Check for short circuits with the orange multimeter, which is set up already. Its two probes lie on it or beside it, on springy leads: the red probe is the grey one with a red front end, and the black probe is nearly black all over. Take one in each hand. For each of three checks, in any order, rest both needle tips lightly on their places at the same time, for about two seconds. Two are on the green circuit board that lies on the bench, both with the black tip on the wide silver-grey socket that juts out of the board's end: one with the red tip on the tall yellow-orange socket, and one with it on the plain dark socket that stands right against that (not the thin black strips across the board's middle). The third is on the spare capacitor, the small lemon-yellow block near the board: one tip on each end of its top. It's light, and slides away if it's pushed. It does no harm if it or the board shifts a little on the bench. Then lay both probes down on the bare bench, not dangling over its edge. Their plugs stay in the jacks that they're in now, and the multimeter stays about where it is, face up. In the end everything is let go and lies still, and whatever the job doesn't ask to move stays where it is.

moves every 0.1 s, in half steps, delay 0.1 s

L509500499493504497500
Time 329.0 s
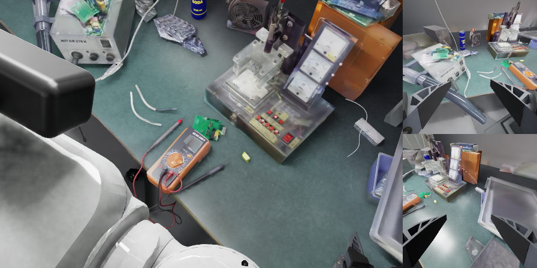C561 R579660284513557581599499485089e517592182 L399659388565556551561502421090e378644282

L518500497487508495500
L530500498477516492500e436468531
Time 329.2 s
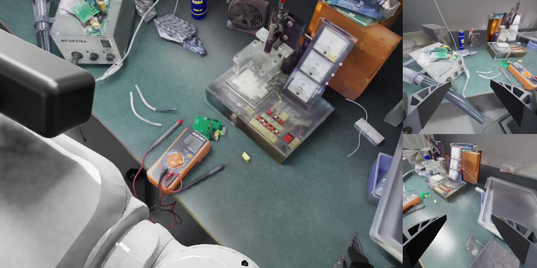C561 R579660284513557581599499485089e517592182 L400659387566557548560498420090e376643283

L539500496471520491500e420458543
L539506492468522493500
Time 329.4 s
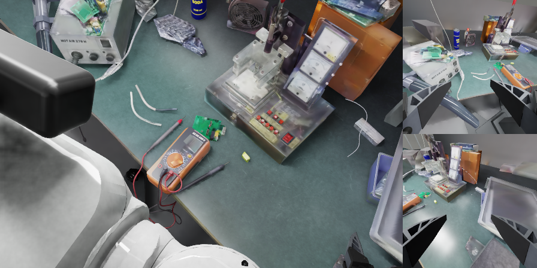C561 R579660284513557581599499485089e517592182 L404658387571558539555489417090e371641287

L541504492469522491500
L548502495469522491500e446460566
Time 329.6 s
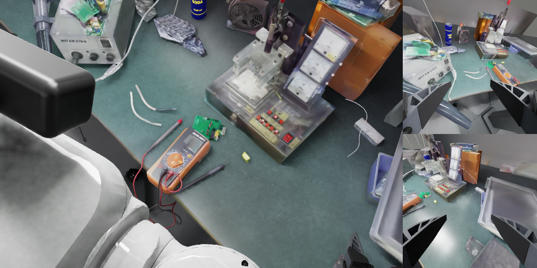C561 R579660284513557581599499485089e517592182 L408659386576560527548477415090e364637292

L555502495468520493500e447454570
L567512487466520500500
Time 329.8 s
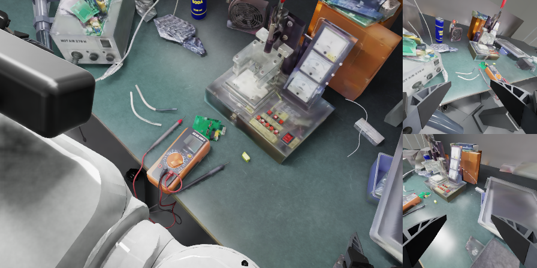C561 R579660284513557581599499485089e517592182 L414659386580558514541465416090e360634299

L584514484467518502500
L599516481475512510500
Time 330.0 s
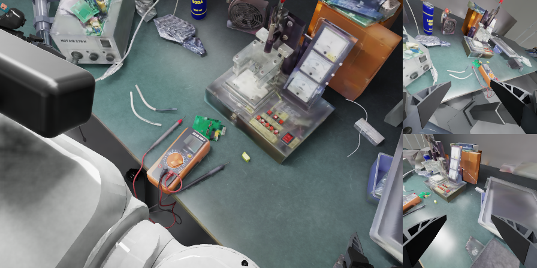C561 R579660284513557581599499485089e517592182 L421660384580560502536454419090e357631305

L608520479484506519500e467444563
L607520475497500527500e434384569
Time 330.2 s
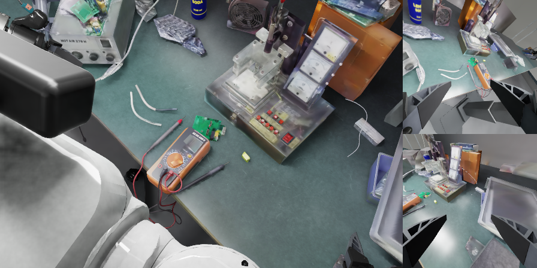C561 R579660284513557581599499485089e517592182 L431662383578562495536449422090e356629311

L599536463499494540500e440368585
L597546453505490548500e465388592
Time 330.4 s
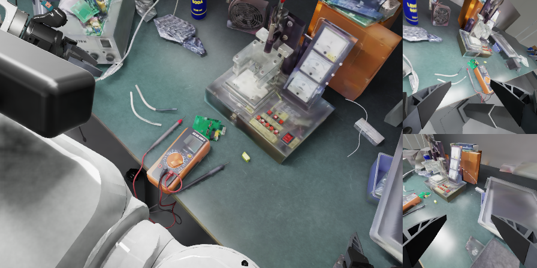C561 R579660284513557581599499485089e517592182 L439662383575566497539452421090e352622316

L595548447508486553500e492416602
L587550443514482557500e516446609
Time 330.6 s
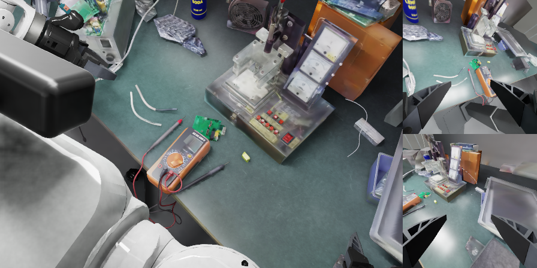C561 R579660284513557581599499485089e517592182 L447664382569572501545457422090e350616322

L581548445519480560500e544482616
L574546445521478564460e574524617
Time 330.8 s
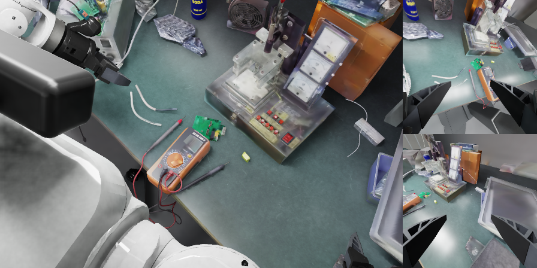C561 R579660284513557581599499485089e517592182 L453667380562578506552464423090e350614327

L568544444526478567460e608560617
L565544443529478571460e643584617
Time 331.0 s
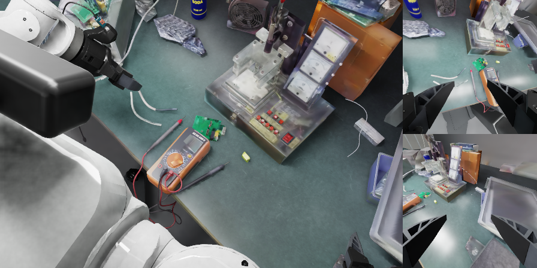C561 R579660284513557581599499485089e517592182 L459670379555583512560471425067e354615333

L570542440531478571466e676590622
L578544437535482573478e702518675
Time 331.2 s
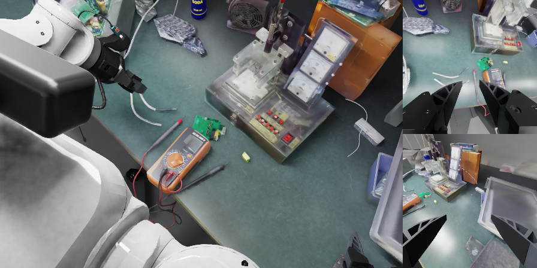C561 R579660284513557581599499485089e517592182 L463674377545588519568481429038e360620338

L583546433538484574491e747430721
L566568441545486569500e764396710
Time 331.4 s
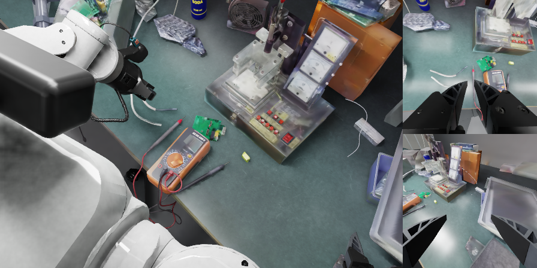C561 R579660284513557581599499485089e517592182 L471677372536591523573488433024e370624346

L539594458552484566500e781382675
L492616479552490542500e693400622
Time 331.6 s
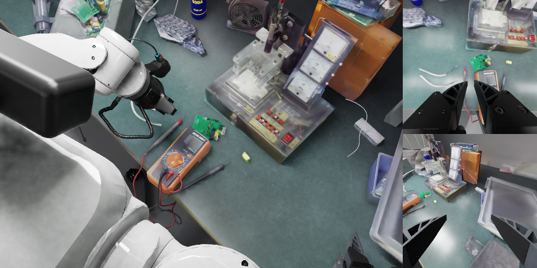C561 R579660284513557581599499485089e517592182 L480682365528593525576495435023e383622356

L458626503550498515500e600426571
L435614522540506491500e501446529
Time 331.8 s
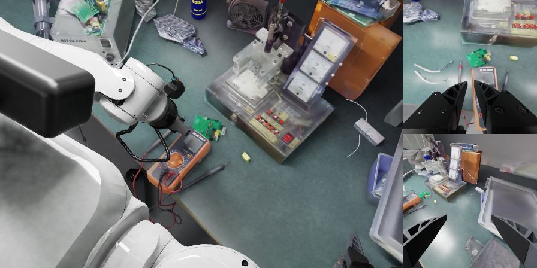C561 R579660284513557581599499485089e517592182 L482690361520592535578507437023e394618364

L432594512517514473500e431472493
L444558504500510480500
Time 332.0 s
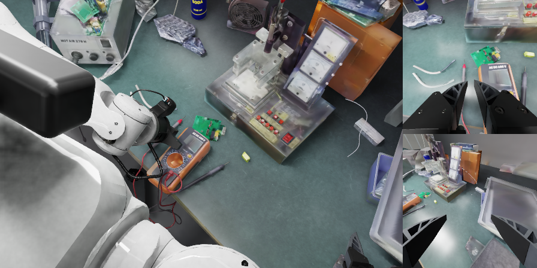C561 R579660284513557581599499485089e517592182 L477701362529585544576508435023e394613367

L461536501497504485500
L483518500500502493500
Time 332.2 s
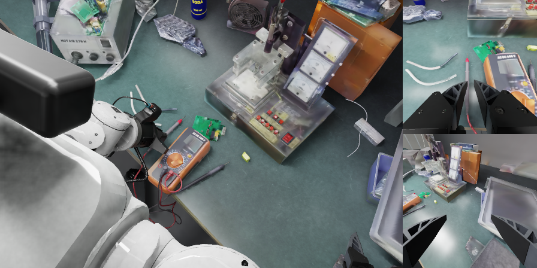C561 R579660284513557581599499485089e517592182 L473705362537582543574502433023e387612365

L486510500
hold
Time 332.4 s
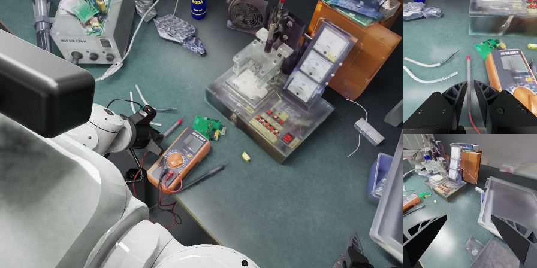C561 R579660284513557581599499485089e517592182 L471707363538582543574501433023e385612364

hold
hold
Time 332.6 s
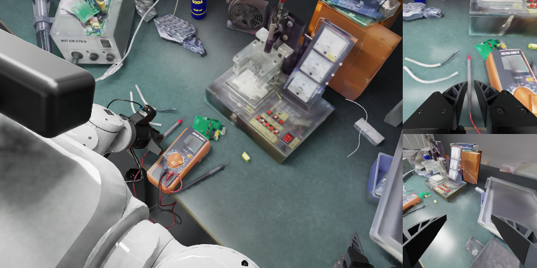C561 R579660284513557581599499485089e517592182 L471707363538582543574501433023e385612364

L500522503
L500544507
L498542504
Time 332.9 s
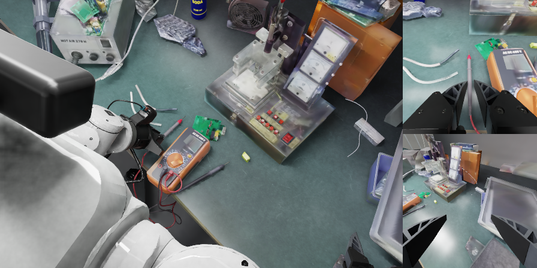C561 R579660284513557581599499485089e517592182 L471710363538582543574501433023e385613364

L499528498
L500518497
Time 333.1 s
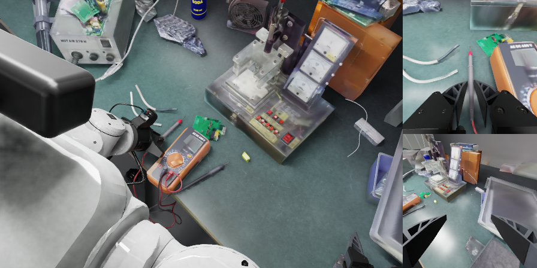C561 R579660284513557581599499485089e517592182 L471714364538582543574501433023e386614364

L500514497
L502508499
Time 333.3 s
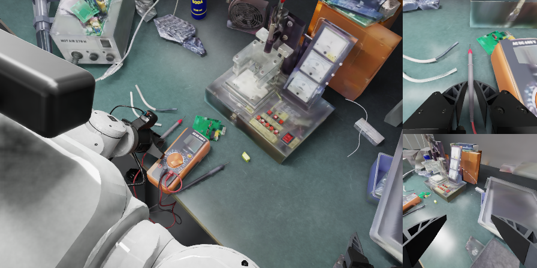C561 R579660284513557581599499485089e517592182 L471715364538582543574501433023e387615363

L502504499
L499504498499500498478e494506495
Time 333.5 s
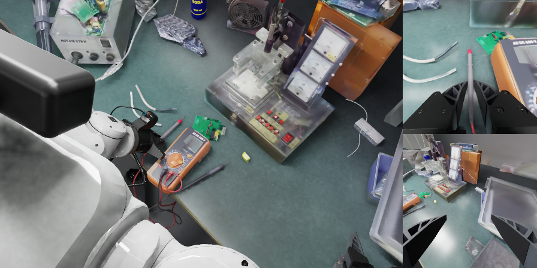C561 R579660284513557581599499485089e517592182 L471715364538582543574501433023e387615363

L499504498499498498478e494506495
L493504500498498501491
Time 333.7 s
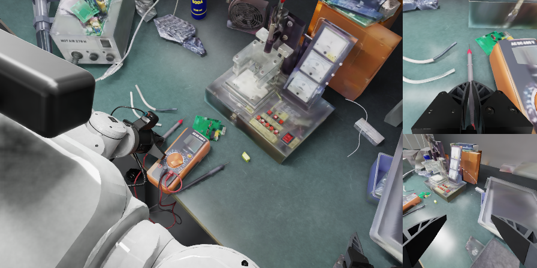C561 R579660284513557581599499485089e517592182 L472715364539581543574500433010e387616363

L494504499500500503491
L494504499500500503491
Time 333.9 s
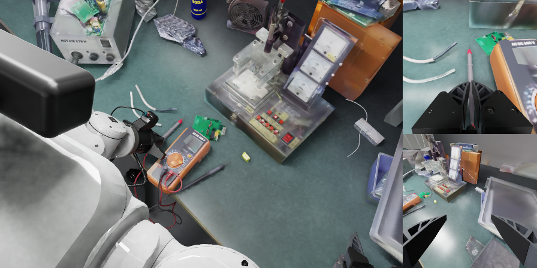C561 R579660284513557581599499485089e517592182 L472715364539581543574500433010e387616363

L494504499
L494504499
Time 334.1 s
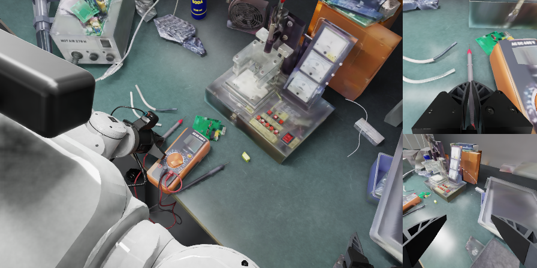C561 R579660284513557581599499485089e517592182 L472715364539581543574500433010e387616363

L494504499
L494504499
L494504499
L494504499
L494504499
L494504499
L494504499
L494504499
L494504499
L494504499
L494504499
L494504499
R491508511493502505500 L494488499
R481514526486504508500 L494472499
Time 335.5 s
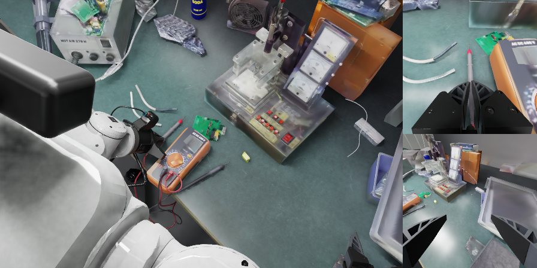C561 R579661284513558580599499484089e517592183 L471715363538582543574501433010e387616363

R463522548478506514500 L506440505498506501491
R453530561471508518500 L514420512497512502491
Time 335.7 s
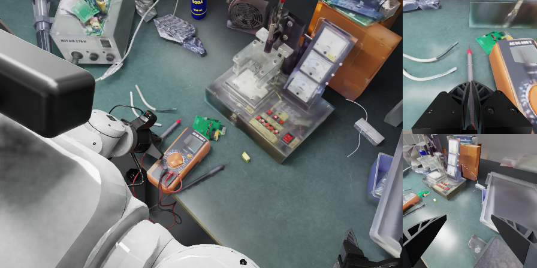C561 R577663286513564575598502481089e520592183 L470712362537583541573501432010e385614363

R442530571470506519500 L526424523496522505491
R439530573471506518500 L530442525494530509491e484460509
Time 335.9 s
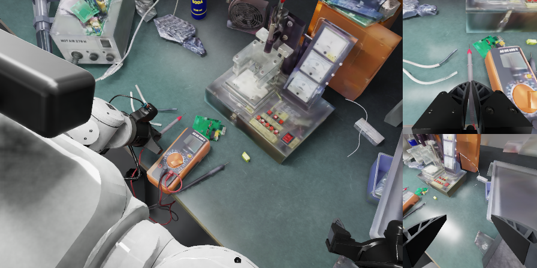C561 R573667292512573567597507476089e527593186 L471706362537585537568501427010e383609364

R436530575472508520460 L534458530493532510491e494470509
R432534576472508523460 L533470528491532509491
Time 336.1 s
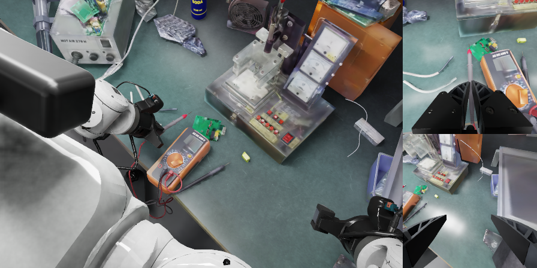C561 R567671299509581558595511470083e536596191 L474701364537588529559502419010e382606366

R424534579474508521460 L531478529493532510491
R421538579475510520461e637438646 L531478527494532512492
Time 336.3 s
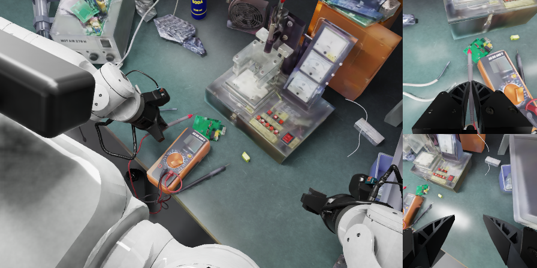C561 R560674307504587549592516464051e548597201 L476700365536591520548501412010e383603367

R416538572480512517473e619412663 L537478525493534510492
R413540565483514514489 L537478525493534510492
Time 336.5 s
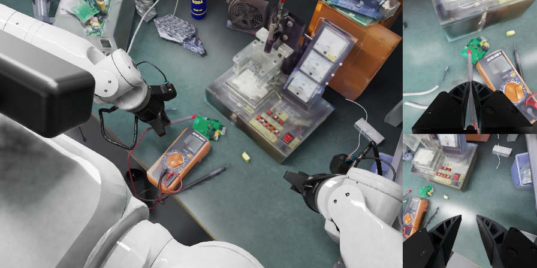C561 R552677315500590543588521457025e561591215 L478699367533594513537499407010e386600369

R404538559495516513500 L536478526493534510492
R404534554504516509500 L536480523493534510492
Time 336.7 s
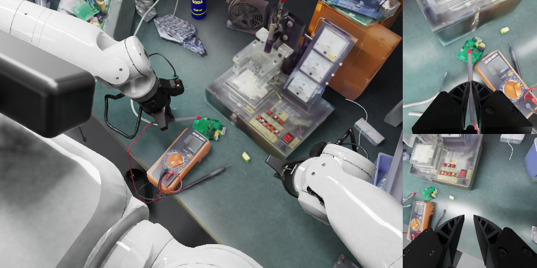C561 R543681322498591540583524450019e569585231 L480697368530595504525497403010e390598371

R397540542503520508500e514492647 L533482526494534512492
R395546539501524504500e503514658 L534482523494534512492
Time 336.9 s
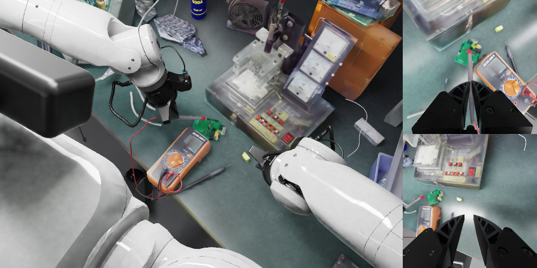C561 R534684328498590543578528444019e571583245 L483696370525597497513494401010e396596373

R394558527497524500500 L534482523492534513492
R393564523496526498500 L532482521492534513492e594442511
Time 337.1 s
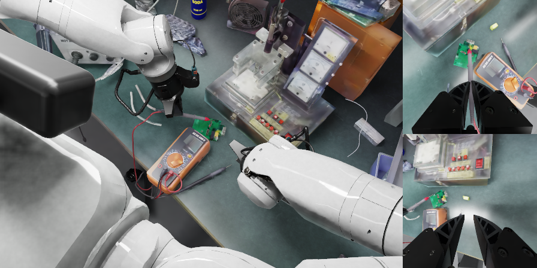C561 R524689332503590543571529436019e571585261 L486695371520598490501490400010e403593374

R397570517493528497500 L532484524494536512492e602438505
R399576513490530497500 L530482528495538513492
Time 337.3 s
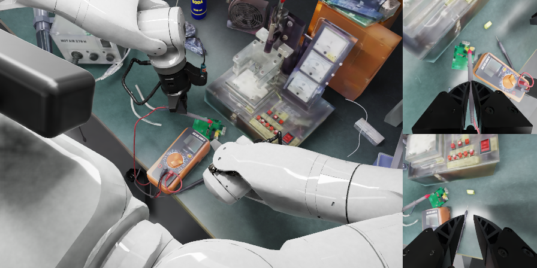C561 R515696334509591541564527428019e567592276 L488694372514598484489485402010e412588375

R423562509490522497500 L530486525495536513492
R442544505493514497500 L532492521495536513492
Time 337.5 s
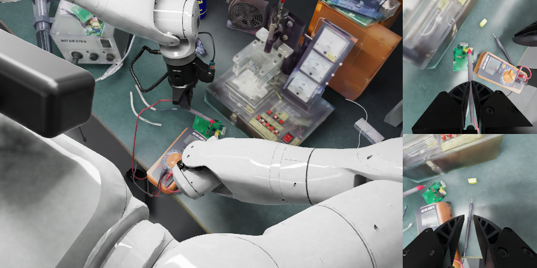C561 R506703335514592537556523420019e561600287 L490693374506598479477481405010e422584374

R475520506499508498500e476540515 L522506514497526510492
R488508501e495526493 L516518508499514506492
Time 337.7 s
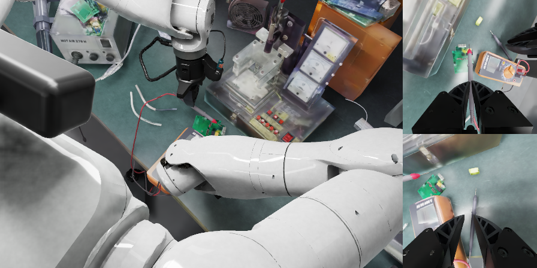C561 R501707336517592535553521418019e556605292 L493692376500597477467478408010e431583373

L506516501498506504492
L503508498
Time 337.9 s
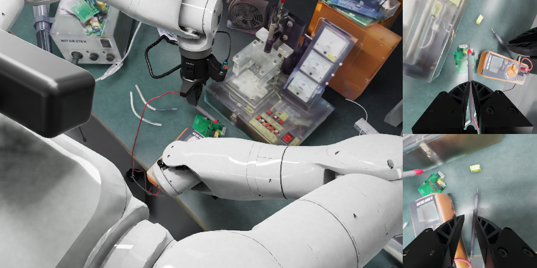C561 R501707336517592535552522418019e556607291 L494694377497597476464477409010e435584371

L503500498
hold
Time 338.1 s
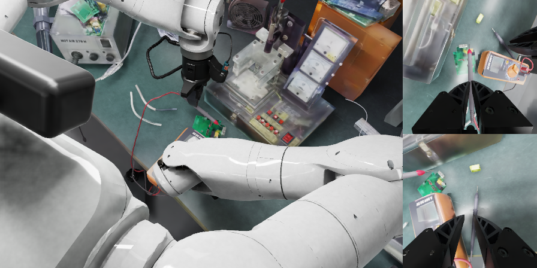C561 R501707336517592535552522418019e556608291 L494694377496597476464477410010e436584371

hold
hold
hold
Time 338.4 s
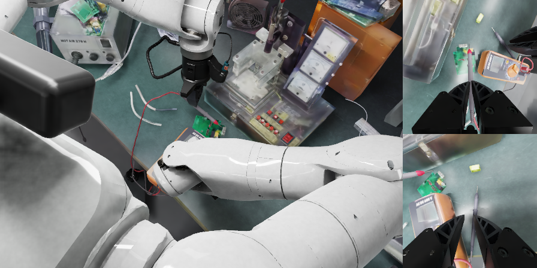C561 R501707336517592535552522418019e556608291 L494694377496597476464477410010e436584371

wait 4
R501518492495512496500
R506536484491524494500
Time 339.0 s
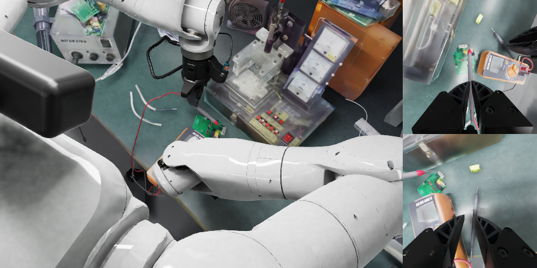C561 R501708335518592534551521416019e555608292 L494694377496597476464477410010e436585371

R499534488493516497500
R498526497
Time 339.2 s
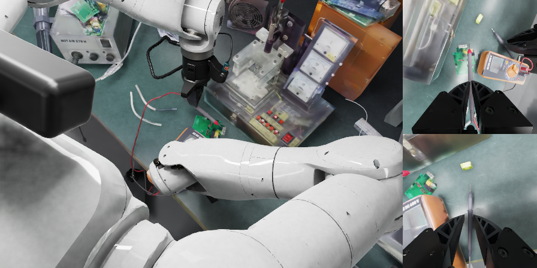C561 R502712334522593529545517412019e553611293 L494694377496597476464477410010e436585371

R498516501e497528482
R497512500e500528480
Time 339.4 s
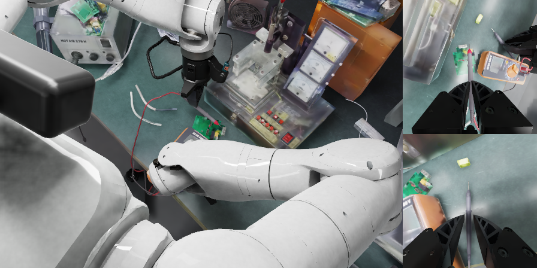C561 R502714334523593529544517412019e553613292 L494694377496597476464477410010e436585371

R499506498
hold
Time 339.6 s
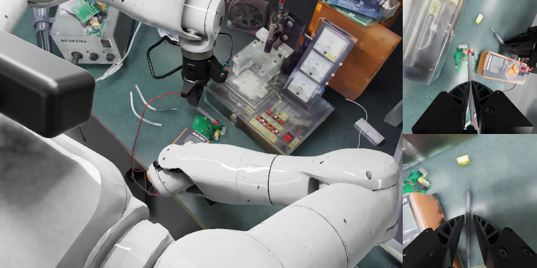C561 R501715334522593529544517412019e553616290 L494694377496597476464477410010e436585371

hold
hold
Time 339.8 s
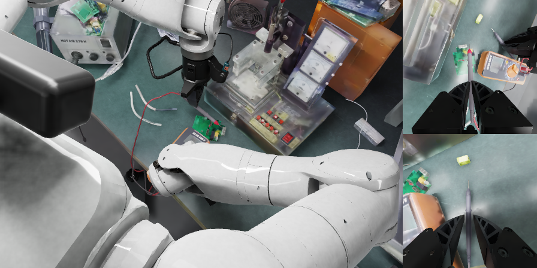C561 R501715334522593529543517412019e553616290 L494694377496597476464477410010e436585371

R500504500496500498500
R500506500493500497500
R500504500496500498482
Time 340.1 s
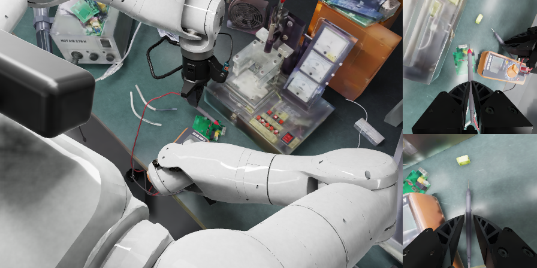C561 R501715334523593527543515411019e552616291 L494694377496597476464477410010e436585371

R500504500499498498482
R500502497499498498491
